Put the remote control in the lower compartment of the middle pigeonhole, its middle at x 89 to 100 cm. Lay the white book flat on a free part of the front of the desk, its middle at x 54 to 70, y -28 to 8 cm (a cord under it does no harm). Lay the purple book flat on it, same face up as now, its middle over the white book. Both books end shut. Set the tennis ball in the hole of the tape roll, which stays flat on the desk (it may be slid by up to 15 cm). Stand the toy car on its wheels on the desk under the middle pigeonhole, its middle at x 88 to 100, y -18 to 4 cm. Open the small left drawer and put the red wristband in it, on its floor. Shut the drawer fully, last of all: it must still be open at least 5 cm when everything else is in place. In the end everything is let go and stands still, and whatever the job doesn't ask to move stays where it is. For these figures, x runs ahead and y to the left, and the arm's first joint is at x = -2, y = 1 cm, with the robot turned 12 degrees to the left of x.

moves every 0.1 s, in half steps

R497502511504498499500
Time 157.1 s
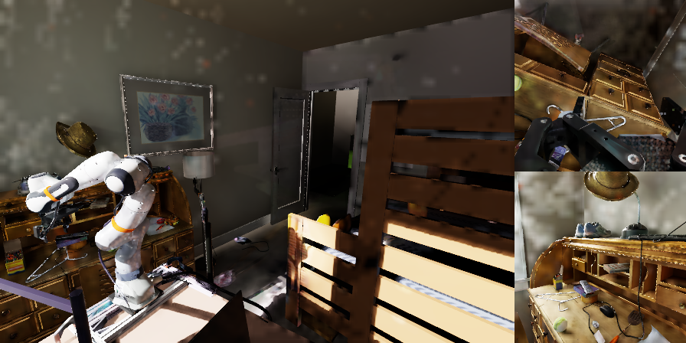C513 R246655529493598519459514410083e366562497

R492502525506498499500
R480506561515494494500
R467508594525490492500
R451512636534486488494
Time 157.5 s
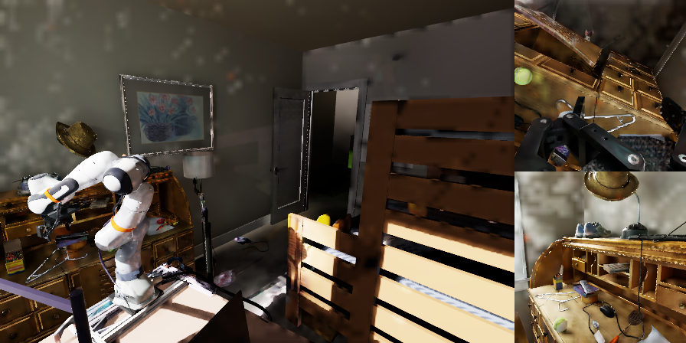C513 R245656537494596526461522411082e362561498

R438514659539482484494
R427516674543480481492
R422516680544478479500
R418518680544480479494
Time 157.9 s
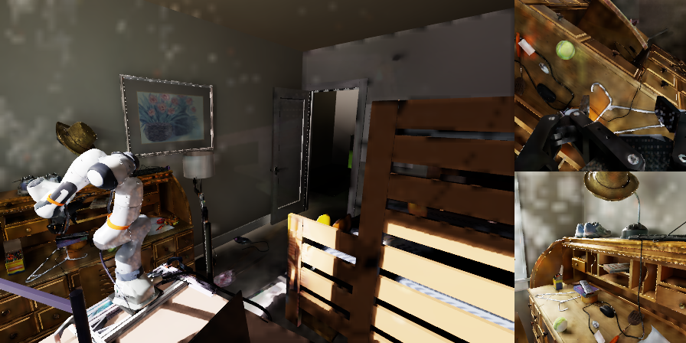C513 R238658562499588548473546416074e347557501

R414518679543482481500
R412518678544482485493
R410518678546482487500
R410518678549482490494
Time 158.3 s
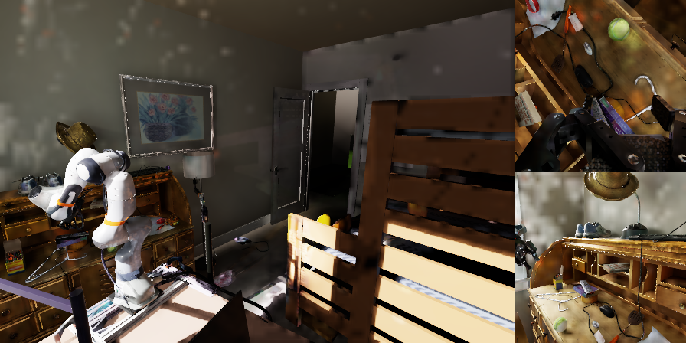C513 R229660589500572569487568428066e330557513

R410520678550484494500
R410520680553484497495
R411518684557484498500
R412518686558484500495
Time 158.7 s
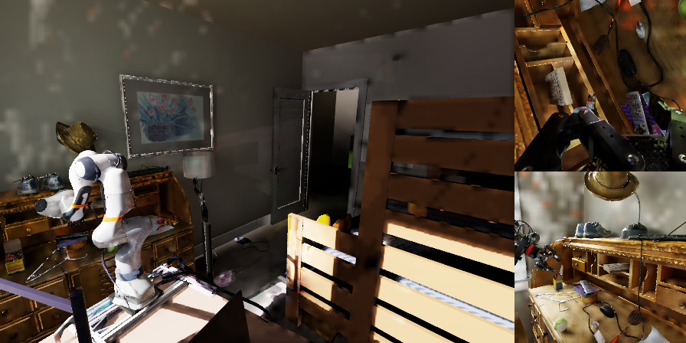C513 R219662615494550587496586450061e316561530

R414518688560484502500
R414518688560484502494
R414520686560484502500
R417518666554484503500
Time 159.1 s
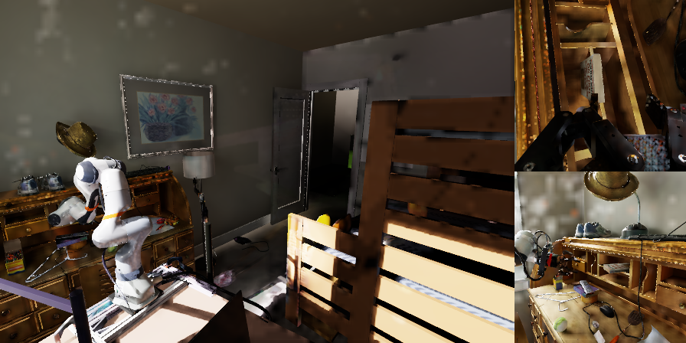C513 R212664638487525596500597475055e306570545

R421516649548486503500
R434510611538490503500
R446504581528492504500
R458498545517494504500
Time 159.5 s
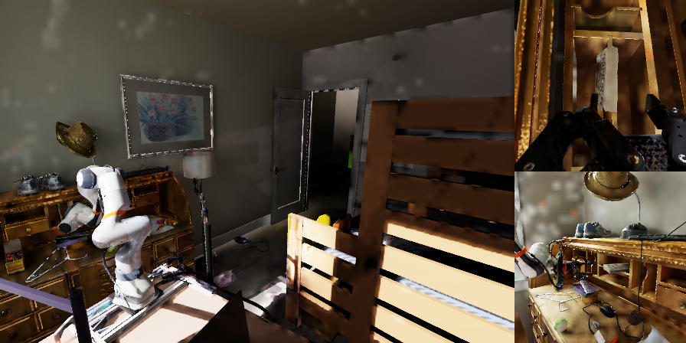C513 R205668657481505598501600495055e297582556

R469490524511496503500
R477486514507498504500
R483486508507498502500
R485488508507500502500
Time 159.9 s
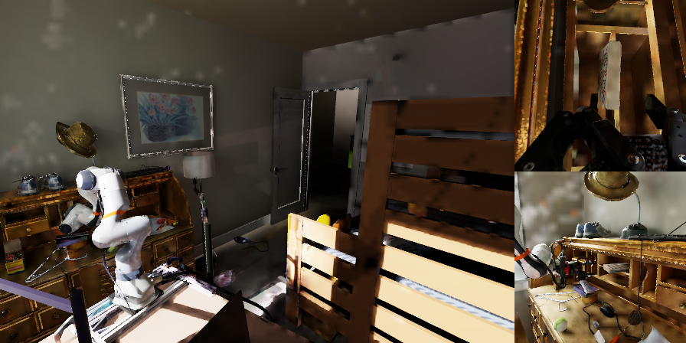C513 R203667659480503598501600498055e295584557

R489490507505500503500
R489494507
R493498506
R497500505
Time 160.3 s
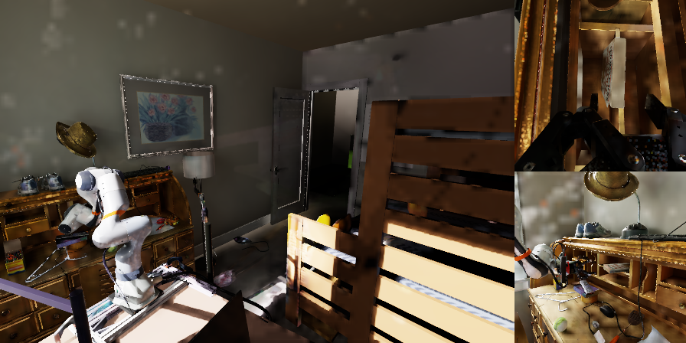C513 R201666659480501598500600499055e294585557

hold
hold
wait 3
R499500513500498500500
R496500526
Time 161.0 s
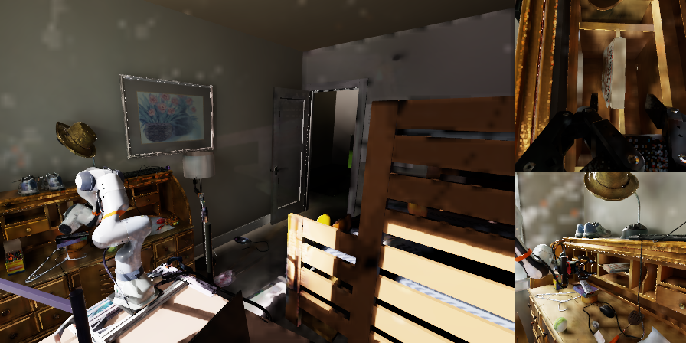C513 R201666660480500598499600500055e294585558

R492504551500496500495
R487510573498494499495
R483514580496494499500
R483514582
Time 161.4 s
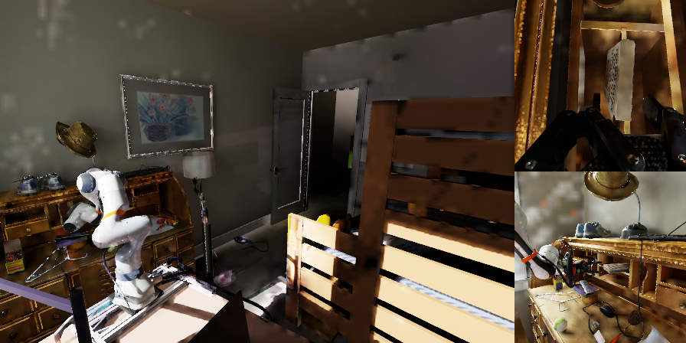C513 R200666669478498598499600501050e293588560

R482514570
R481514558
R483512541
R487510532
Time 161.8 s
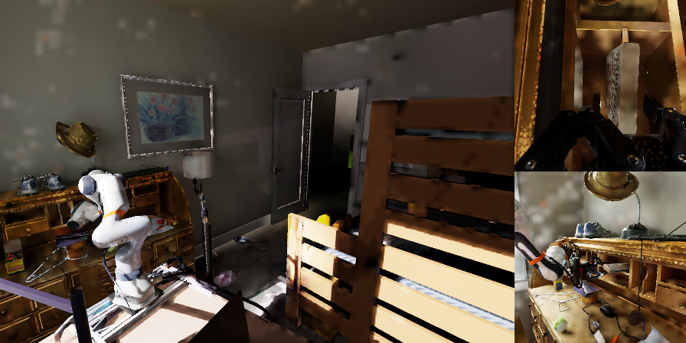C513 R198666676478498597498600501050e292593564

R491508521497498495460
R495508514497498495460
R497506511497498495460
R498506509497498495463
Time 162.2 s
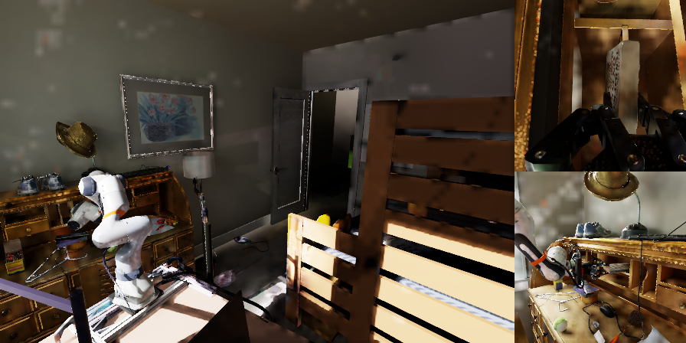C513 R198667677478498597497600501024e292594565

R498506509497498495473
R500506508497498495481
R499506506497500495481
R501506504497500495481
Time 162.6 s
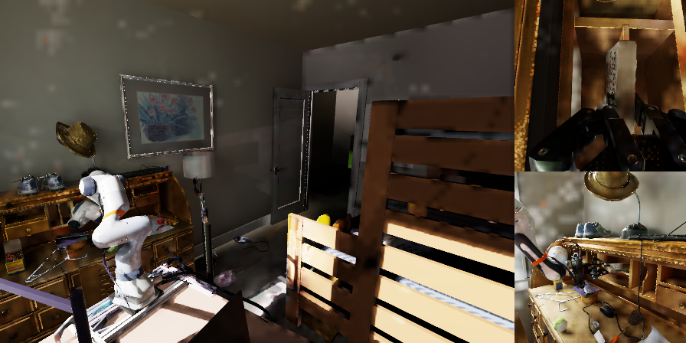C513 R197667678477499597499600501020e292594565

R500506502
R500506500
R500506498
R501506498
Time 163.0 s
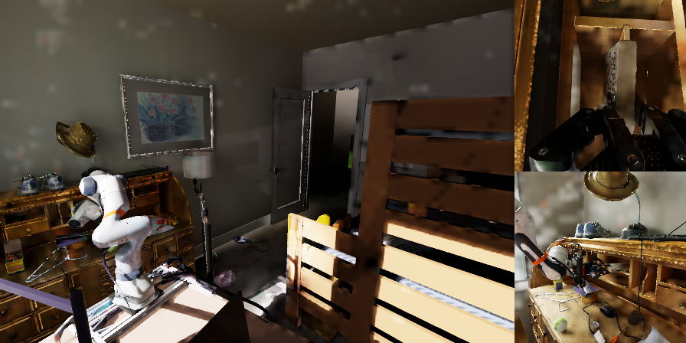C513 R197667679477499597500600501020e292594565

R509504487
R517500475
R537498448
R559496420
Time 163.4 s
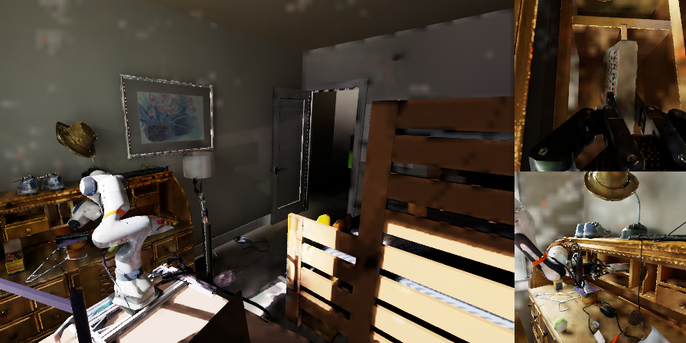C513 R198668677476500597501600500020e293593564

R586490387
R606488361
R617494348499502504490
R622498343497502503490
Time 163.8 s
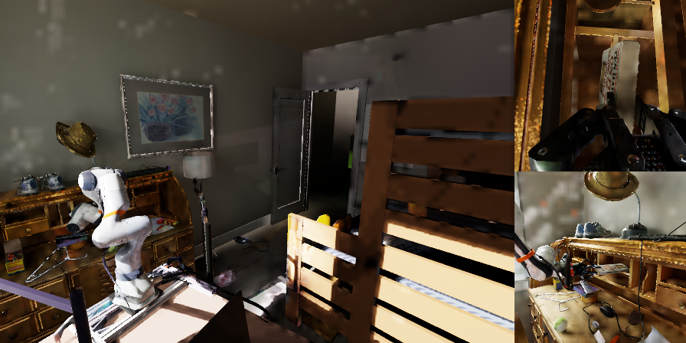C513 R206668663476501597502600499020e297584559

R614522353490504500490
R605544363485506497490
R587586382476510494490
R571624394469512489490
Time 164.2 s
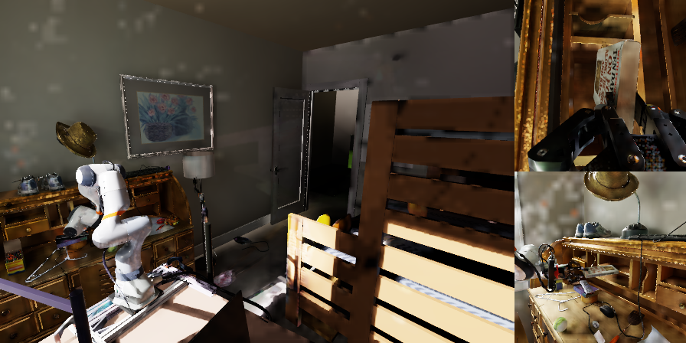C513 R214673647477508597504600492021e300577552

R555658406461512485479
R537650425463512484481
R520620448470510487481
R511598462475510490481
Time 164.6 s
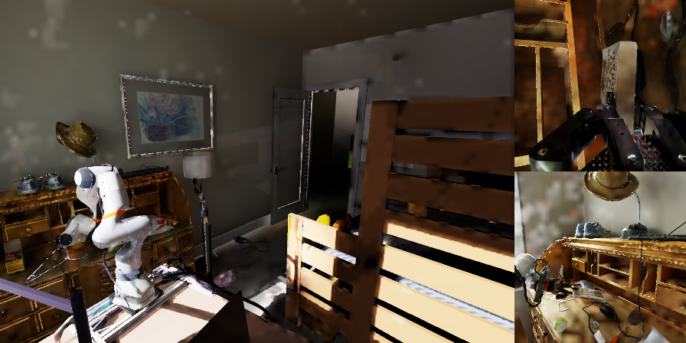C513 R219698634482531593511595471020e297580554

R505564478484510492490
R503540489490508494490
R503514497497506497490
R507498502
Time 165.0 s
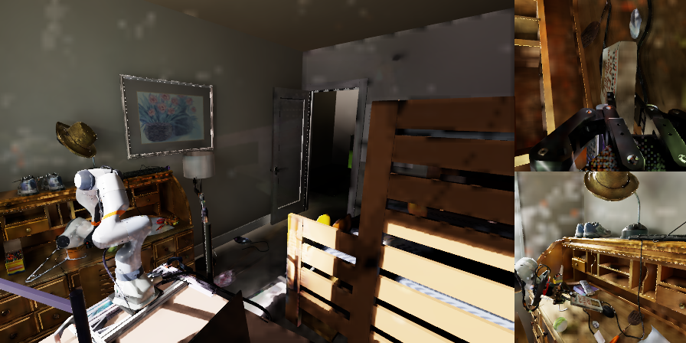C513 R218707632485538591514592464020e294584556

R509488504502506500490
R509484504504506501490
R509484504504506501490
R511484503504504501490
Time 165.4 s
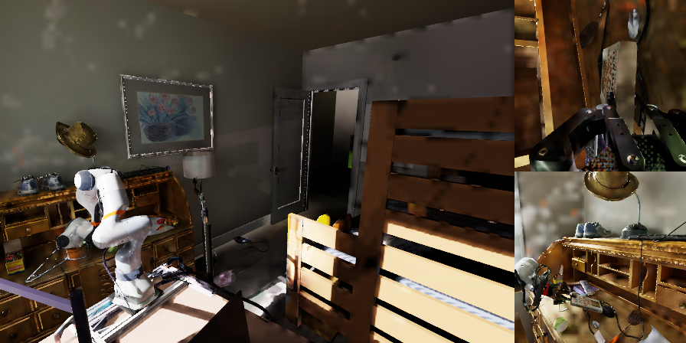C513 R218708632486539591514592463020e294584556

R509484504504504501490
R509484504
R509484504
R507486502
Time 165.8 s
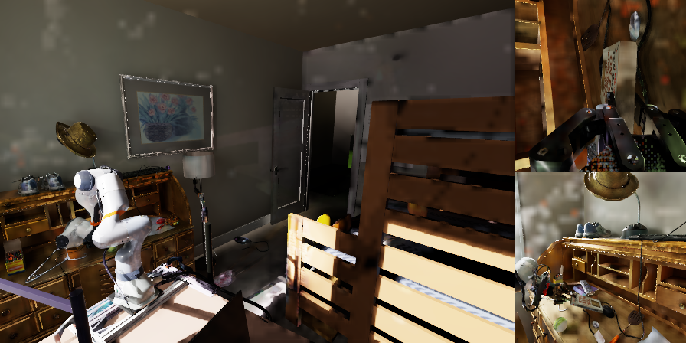C513 R219707632487538591513592464020e294584556

R506488501
R506494499
R505498497
R507500496
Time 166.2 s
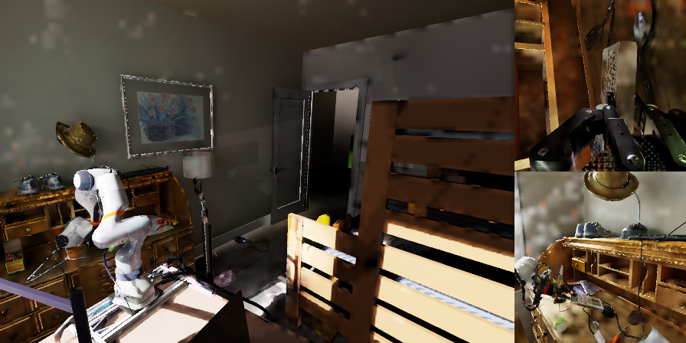C513 R219705633487537592513593465020e294584555

R507502496
R505500497
hold
hold
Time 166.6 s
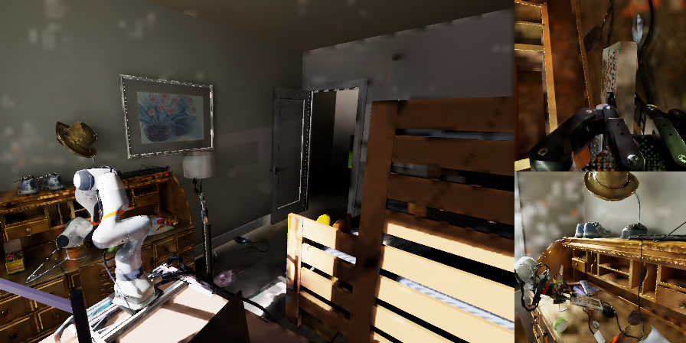C513 R220705632487537592513593465020e294583555

hold
hold
hold
hold
R497516497499496502490
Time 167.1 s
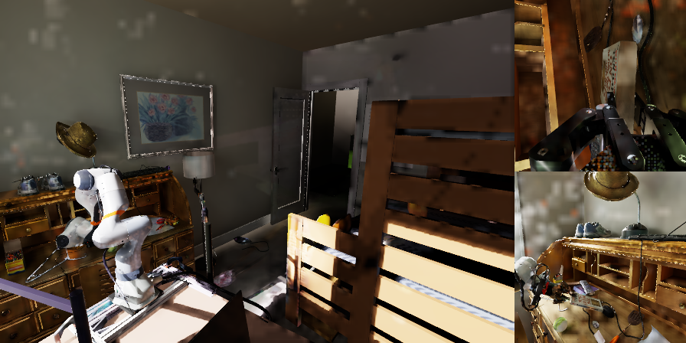C513 R220705632487537592513593464020e294583555

R497532495497494505490
R497546495497492505490
R493556496497490505490
R492554500497492503490
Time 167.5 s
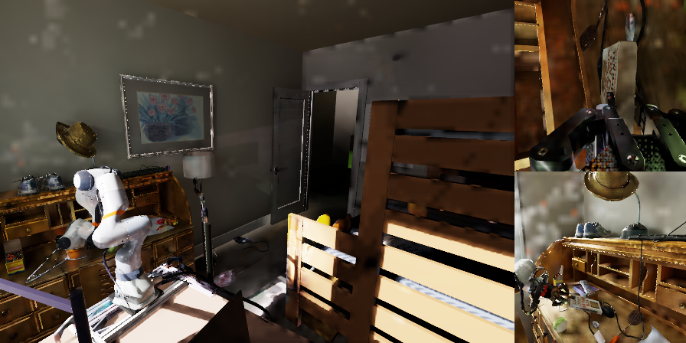C513 R221709631485538591511593464020e294584555

R490546502497494503490
R486534503
R485522506
R483518506500494500539
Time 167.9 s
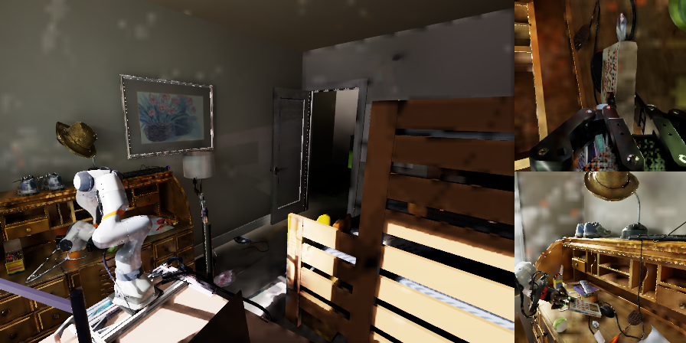C513 R222712630484538591511592463020e293585556

R483516506500494500539
R483516508500494500538
R483516508500496500529
R485516508498498500520
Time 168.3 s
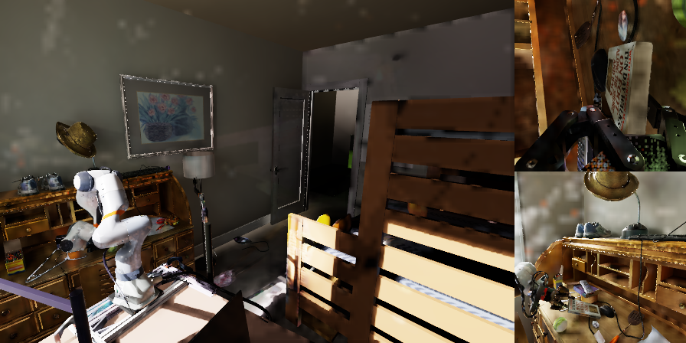C513 R221712631483538591512593464052e292586556

R487516505498498500510
R490512502
R494508501
hold
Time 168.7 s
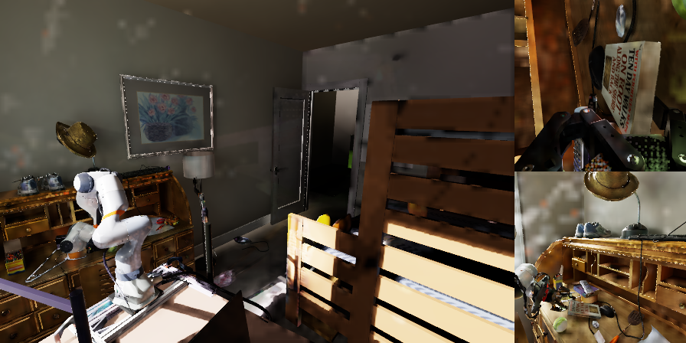C513 R219714631482538591512592464058e291588557

hold
R502496500
R504496499
R504496499
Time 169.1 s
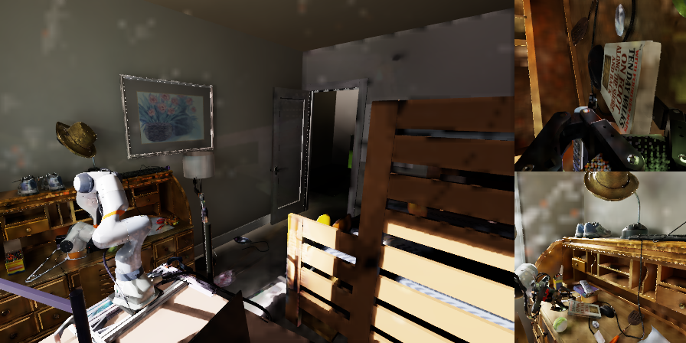C513 R219715631482538591512592463058e291588558

R504496499
R504500499496500499500
R503504497492500500500
R505514497481502498500
R507522496473502498500
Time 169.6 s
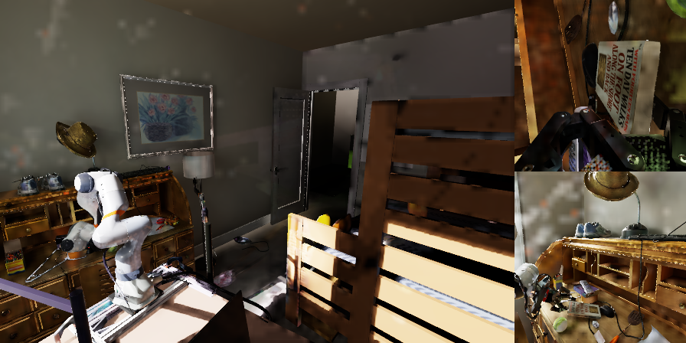C513 R219717630481543588511590458058e292588558

R509528496464504496500
R511530495462504495500
R509522496468504494500
R507516494476502494500
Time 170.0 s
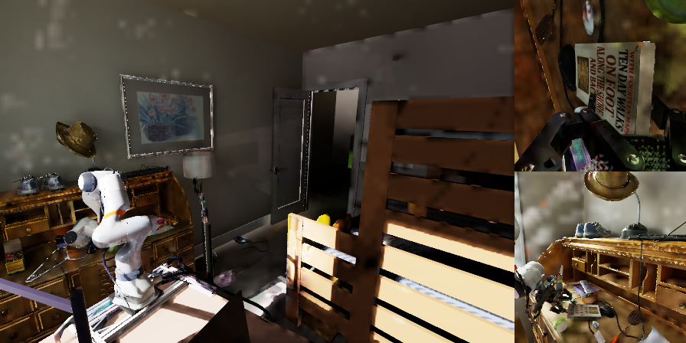C513 R220722630482558580511582443058e295588561

R505508495486502495500
R502502493493502496500
R501500494497502495500
R501500494497502495500
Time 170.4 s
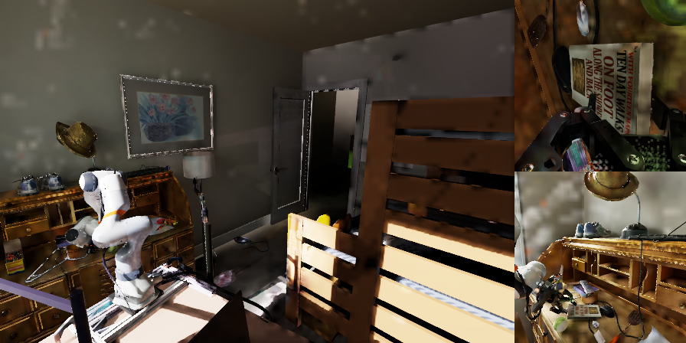C513 R220722630482560578511580440058e296588562

R501500494
R501500494
R499498496
R501498498
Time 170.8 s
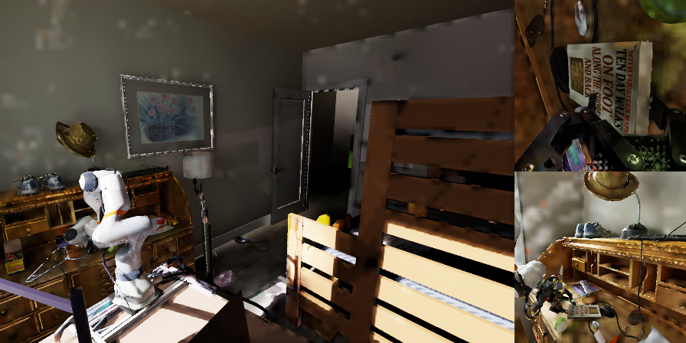C513 R220722630483562577512579439058e296588562

hold
hold
hold
hold
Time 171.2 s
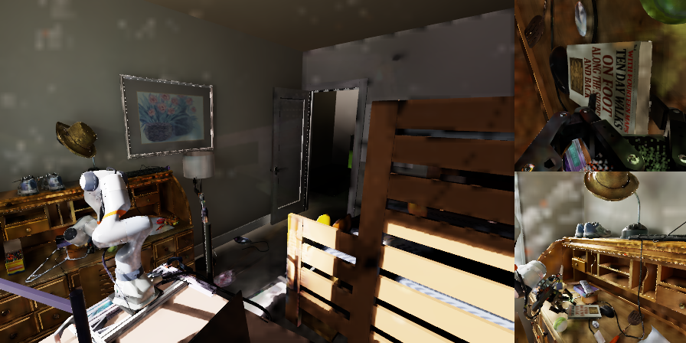C513 R220722630484562577512578439058e296588562

hold
R502500493498500500500
R503500489496500499500
R506498474487500497500
R511498460481500496500
R509470463481498496500
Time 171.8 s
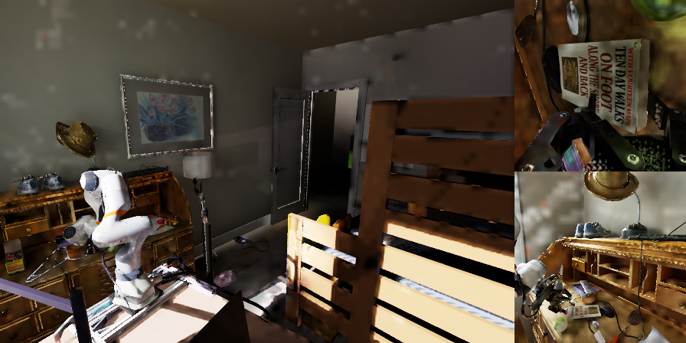C513 R220723627485567573513574435058e297586562

R511444470485498497500
R504408491490498492500
R497384505493496487500
R477372522491492480500
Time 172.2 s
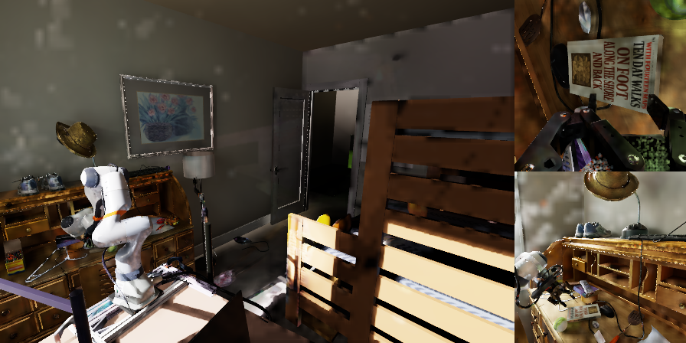C513 R219713627487571569515570431058e300581559

R459372533488488474500
R448404539470486489500
R442438541456486507500
R444474542446484522500
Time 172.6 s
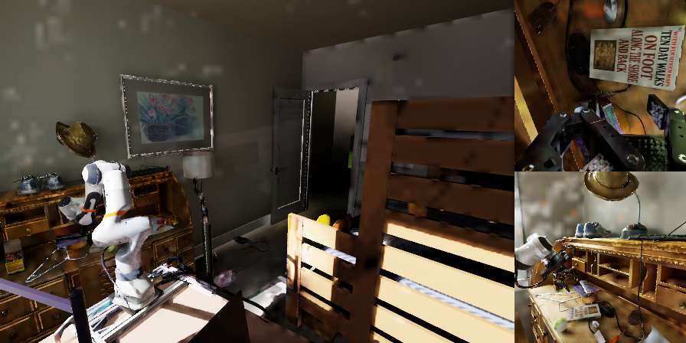C513 R212695631490580559524560423058e305576556

R449496545440482531500
R448512541439478536500
R443522537440474539500
R440528531442468541508
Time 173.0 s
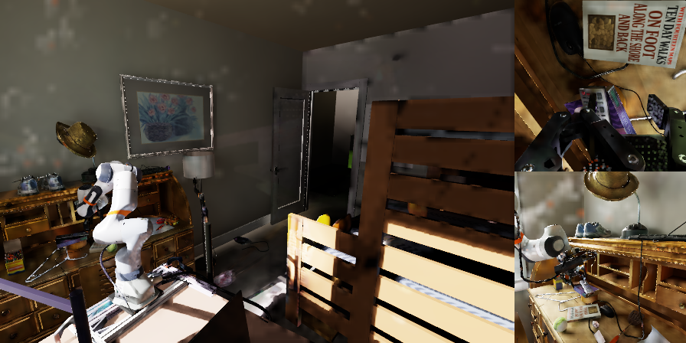C513 R207692637471592527525535410059e316582569

R439532527443464545508
R440534525443460545509
R442536522443458547500
R443534520449462543505
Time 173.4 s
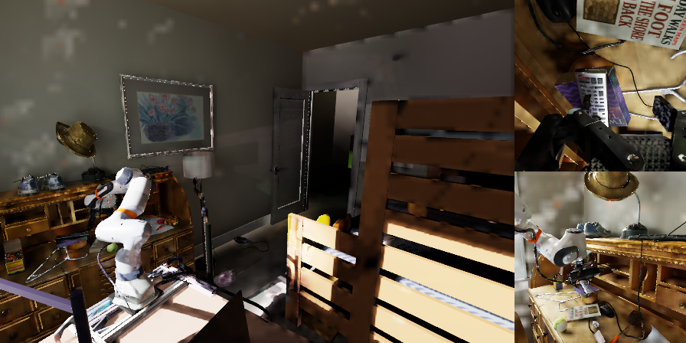C513 R203694640451587495539517409070e328598585

R445534518452466540500
R451534510462474530500
R458530504470480522500
R466526496482488513500
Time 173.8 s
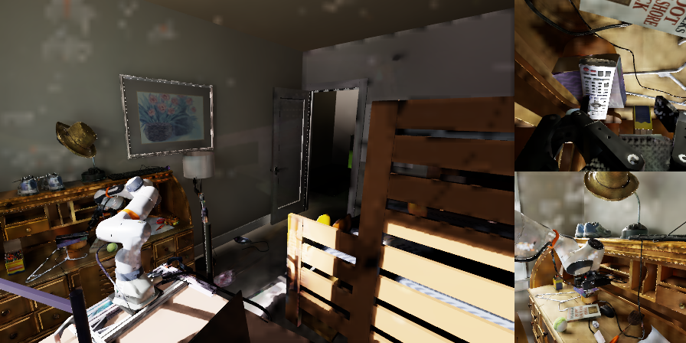C513 R199696643440576475548509413072e331615593

R473520492489492505500
R479518489494494499500
R483518488495496497500
R486518487495496495500
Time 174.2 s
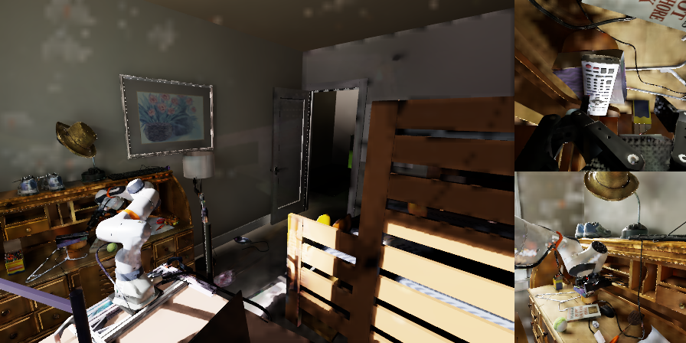C513 R197696643438573471550508414072e330619594

R489518490
R493516496
R500514502
R505510505
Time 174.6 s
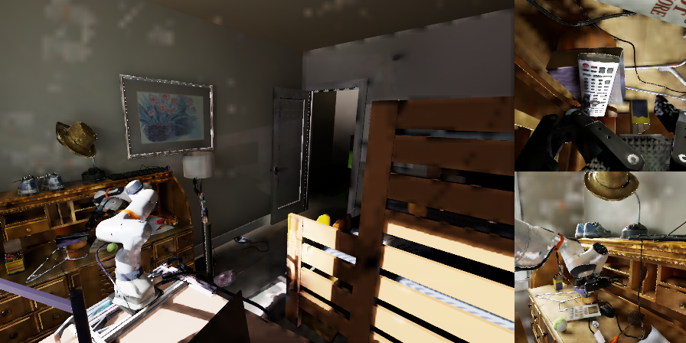C513 R195698642439573469551506414072e328621594

R507504504
R505500503
hold
hold
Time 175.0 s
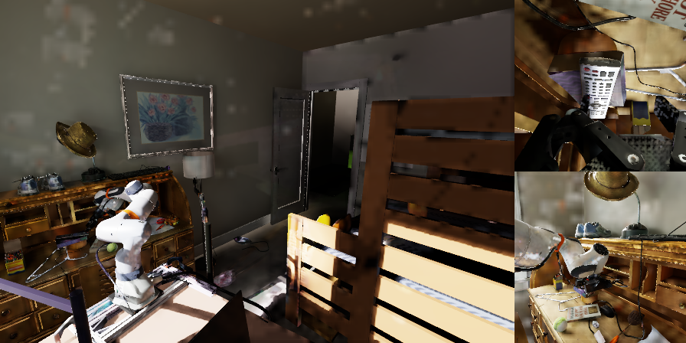C513 R196699643439574470551506414072e328621594

hold
hold
hold
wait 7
R501502498
